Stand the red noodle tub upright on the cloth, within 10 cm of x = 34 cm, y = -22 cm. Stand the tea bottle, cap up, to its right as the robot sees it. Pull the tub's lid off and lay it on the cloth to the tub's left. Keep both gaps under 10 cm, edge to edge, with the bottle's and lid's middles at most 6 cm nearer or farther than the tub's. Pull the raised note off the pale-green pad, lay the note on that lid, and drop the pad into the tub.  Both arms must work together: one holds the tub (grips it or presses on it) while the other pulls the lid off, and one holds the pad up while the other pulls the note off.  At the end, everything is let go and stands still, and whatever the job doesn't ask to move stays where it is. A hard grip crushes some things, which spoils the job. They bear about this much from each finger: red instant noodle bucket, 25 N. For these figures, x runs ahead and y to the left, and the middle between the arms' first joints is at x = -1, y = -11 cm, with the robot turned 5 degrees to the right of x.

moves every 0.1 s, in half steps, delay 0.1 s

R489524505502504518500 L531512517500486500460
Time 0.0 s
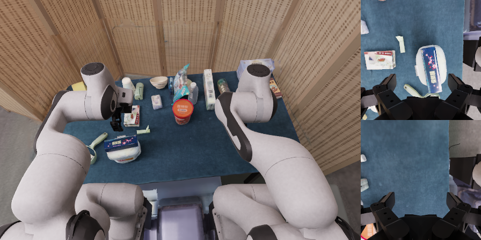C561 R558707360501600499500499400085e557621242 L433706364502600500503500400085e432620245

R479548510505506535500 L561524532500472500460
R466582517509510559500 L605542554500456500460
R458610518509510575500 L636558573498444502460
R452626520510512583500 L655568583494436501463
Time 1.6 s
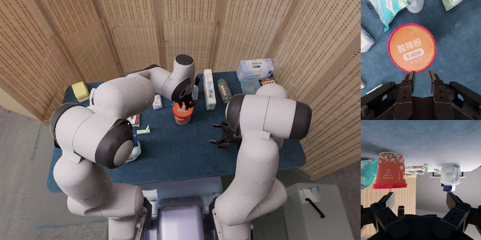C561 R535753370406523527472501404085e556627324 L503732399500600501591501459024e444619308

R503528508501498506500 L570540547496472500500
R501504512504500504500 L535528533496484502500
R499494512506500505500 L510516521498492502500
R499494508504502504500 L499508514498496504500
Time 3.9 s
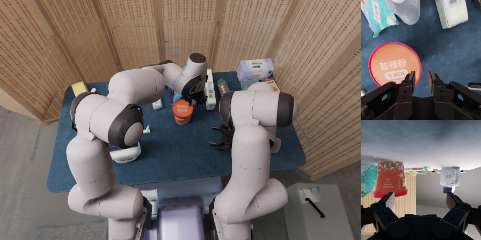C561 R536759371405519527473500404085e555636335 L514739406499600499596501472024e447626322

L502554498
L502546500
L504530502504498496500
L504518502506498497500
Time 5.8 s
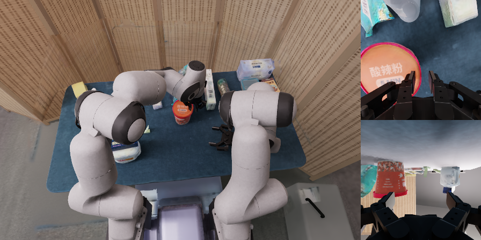C561 R536759371405519526473500404085e554636335 L514748406500600500596500473024e448628325

hold
hold
hold
L498502498500500500476
L498502496500500500476
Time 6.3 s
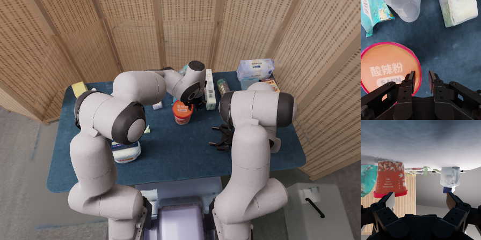C561 R536759371405519527473500404085e554636335 L514748406500600500596500473022e448628325

L498502498500500500480
L500500498500500500490
L507482487
L513464473
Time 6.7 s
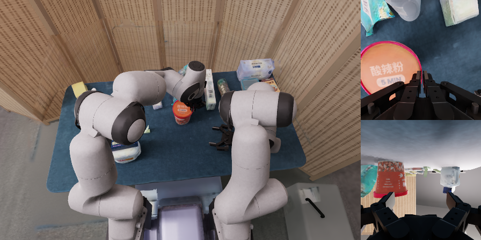C561 R536759371405519527473500404085e554636335 L514748405500600500596500473004e448628324

L530466438
L543470406
L553480382
L556486371
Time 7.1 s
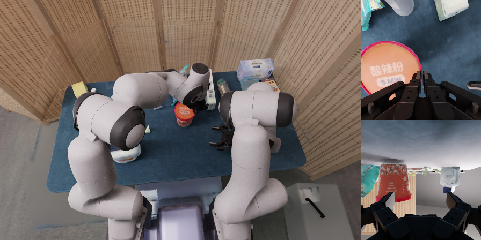C561 R536759371405519526473500404085e554636335 L518745398499600500596501473004e449625320

L554490374
L551490380
L539500407
L528510432
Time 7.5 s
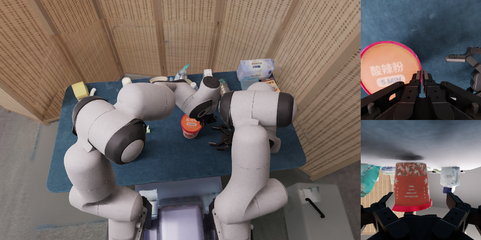C561 R536759371405519527473500404085e554636335 L526745379498600500596502472004e451622312

L515518463
L509524485
L506516497
L508510503
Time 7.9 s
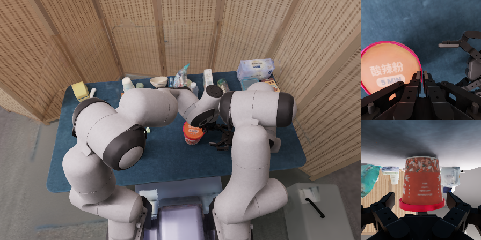C561 R536758371405519527473500404085e554636335 L528747372498600500596502473004e452621309

L509504507
L511502507
L511502507
L509504507
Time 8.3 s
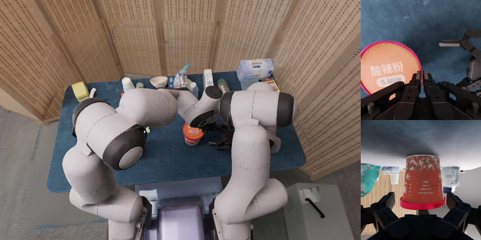C561 R536758371405519527473500404085e554636335 L528748372499600500596501473004e452621309

L508504505
L508504505
L508502503
L508500503
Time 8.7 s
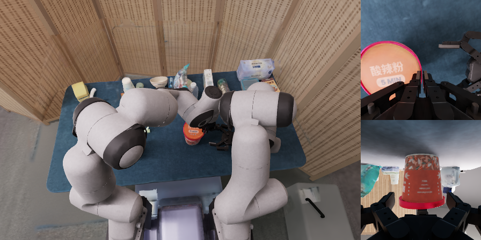C561 R536758371405519527473500404085e554636335 L528748372499600500596501473004e452621309

L506500501
L504500498
hold
hold
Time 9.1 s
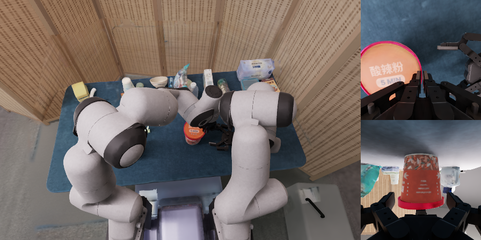C561 R536758371405519527473500404085e554636335 L529748373500600500596500473004e452621310

hold
hold
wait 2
R477494506 L498500498500500500516
R455488512 L498500498500500500516
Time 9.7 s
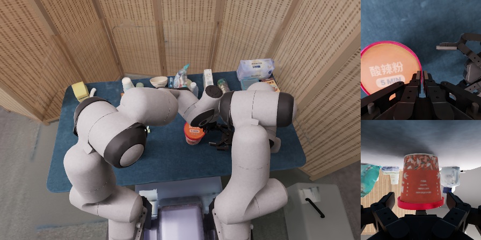C561 R536758371405519526473500404085e554636335 L529748373500600500596500473004e452621310

R438492516 L498500498500500500516
R432500516 L496500498500500500512
R451504510
R471506505 L496500500
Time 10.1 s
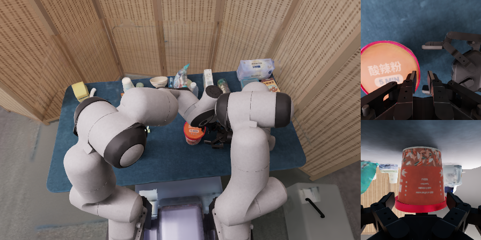C561 R528757373405518526474501404085e551635333 L529748373500600500596500473020e452621310

R492506503 L496500500
R500504502
R502504502
R502504502
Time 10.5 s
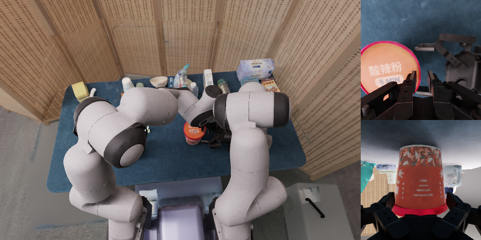C561 R526757373405519525474500403085e550634333 L529748373500600500596500473020e452621310

hold
hold
hold
hold
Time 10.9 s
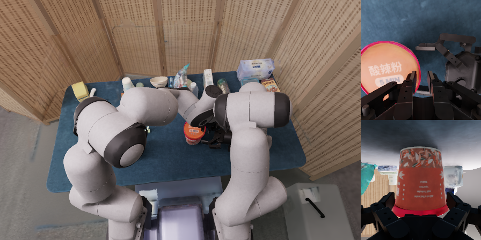C561 R526758374405519526473500404085e550634333 L529748373500600500596500473020e452621310

hold
hold
hold
hold
L498498500500500500480
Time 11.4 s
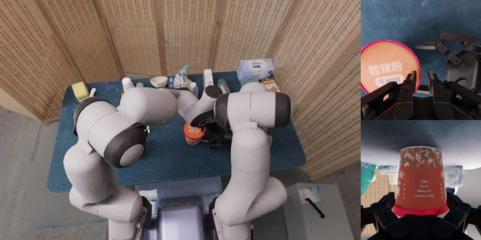C561 R526758374405519527473500404085e551634333 L529748373500600500596500473020e452621310

L498498500500500500480
L498498500500502500483
L498498500500502500493
hold
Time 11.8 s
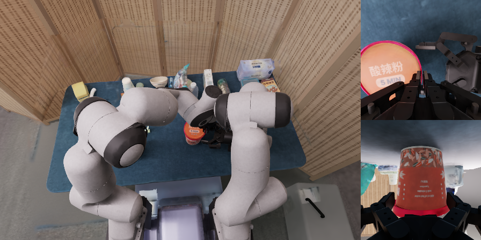C561 R526758374405519527473500404085e551634333 L529748373500600500596500473004e452621310

hold
hold
hold
hold
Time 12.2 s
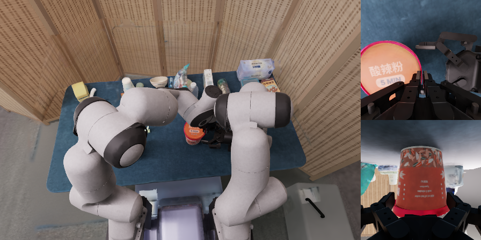C561 R526758374405519527473500404085e550634333 L529748372500600500596500473004e452621310

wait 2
R492500501
R486498503
R479498506
R477496506
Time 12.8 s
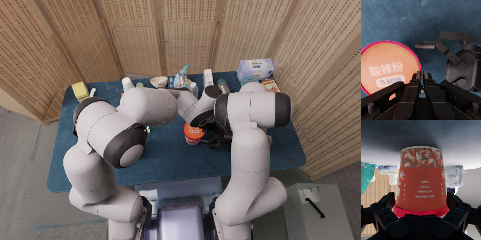C561 R525758374405519527473500404085e550634333 L529748372500600500596500473004e452621310

R475500506 L510498499
R477504506 L520500496
R480508504 L527496494
R481512506 L533492493
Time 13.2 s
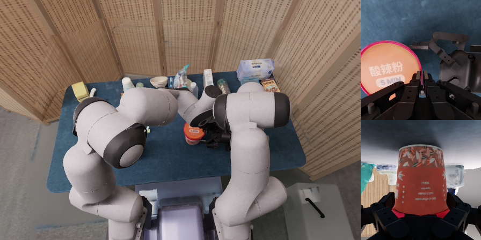C561 R522758374405519526473500404085e549634332 L529748372500600500596500473004e452621310

R483516508 L537482491
R481520508 L541474490
R483522508 L543466490
R485526509 L545462490
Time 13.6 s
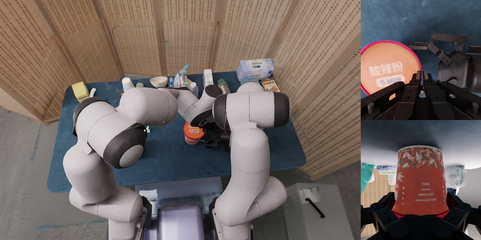C561 R522758375406518527472499404085e549634333 L529747372499600499596500473004e452621310

R485526507 L545464488
R487524505 L543470488
R487522505 L541474488
R487520505 L539478490
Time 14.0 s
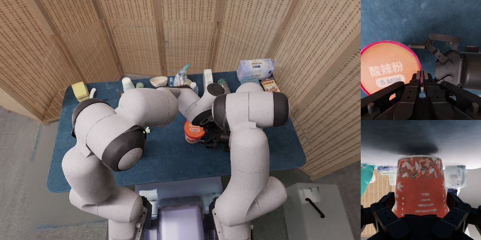C561 R521759375406518528471499404085e549635333 L529744372499600500596501472004e452620308

R487520505 L539478490
R487520505 L539478490
R492516503 L531476493
R496512504 L527474494
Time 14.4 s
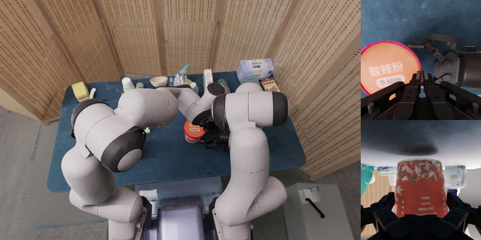C561 R521760375406518528471498404085e549635333 L529743372498600500596502472004e451620307

R500508502 L520474496
R500504502 L520478496
R502500500 L514480497
R504498498 L506484499
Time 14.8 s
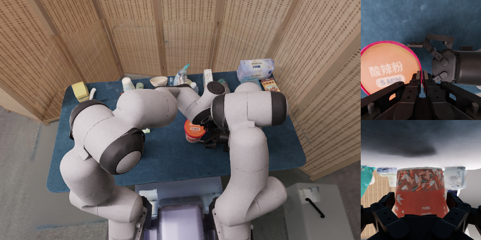C561 R521760375406519527472498404085e548636334 L530741372499600500596501473004e451619306

R508496499 L502486500
R508494497 L500488500
R508496497 L500492500
R509496495 L500494498
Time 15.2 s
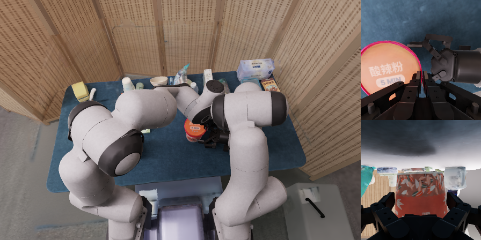C561 R521760376406519527472499404085e548636334 L530739373501600500596500473004e451619305

R509496495
R509496495
R509496495
R509496495
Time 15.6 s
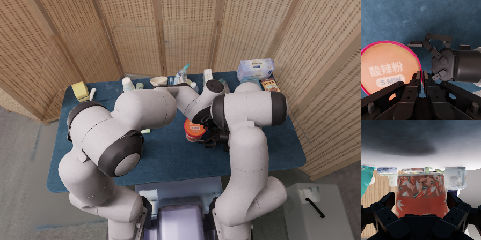C561 R521760376406519527472499404085e548636334 L529739373500600500596500473004e450619305

R507496495
R504496496
R500496498
R498496498 L502498502
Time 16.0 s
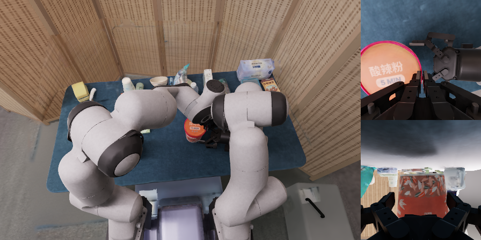C561 R522760375406520527472499404085e548635334 L529739372500600500596500473004e450619305

R496496498 L502500502
R498496500 L502500502
hold
hold
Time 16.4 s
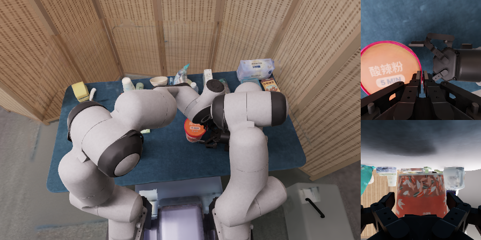C561 R522760375405519526473500404085e548635334 L529739372500600500596500473004e450619305

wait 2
R513500495
R523500492
R525492492 L500516502
R522486496 L498528502
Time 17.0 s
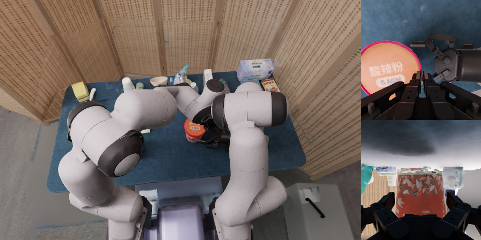C561 R523760374405519526474500404085e549635334 L530739372500600500596500473004e450619305

R516484497 L498534502
R510486499 L498538504
R504488500 L497538506
R502488500 L499536508
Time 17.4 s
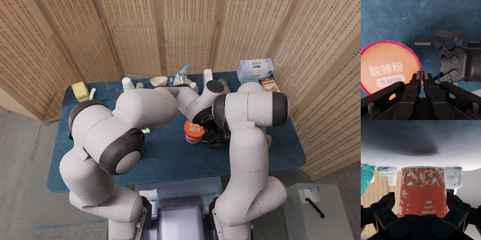C561 R525759374405520526474500403085e549635334 L529741371500600498596500473004e451619306

R500490500 L499534510
R500490500 L499534510506498499496
R502490500 L499536510506498499496
R502492498 L499532510506498499496
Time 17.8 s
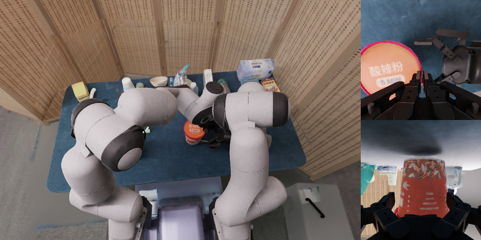C561 R525758374405519526474500403085e549635333 L529744371499600497596500472004e451620308

R500496498 L501526508506498499496
L501520508508498499496
L501516508508498499496
R496504500 L501514506508498499496
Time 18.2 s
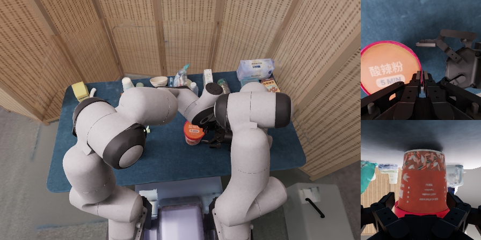C561 R526757374405518527473500404085e550634332 L529746372499600497596500472004e452621310

R498504502 L501514506508498499496
R500504502 L502514502
R502504502 L500510500
R502504502 L500506500
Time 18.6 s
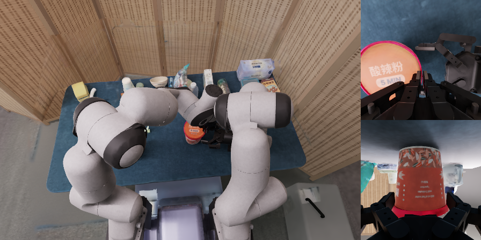C561 R525757373405518526473500404085e550634332 L529748373500600500596500473004e452621310

R502504502
hold
hold
hold
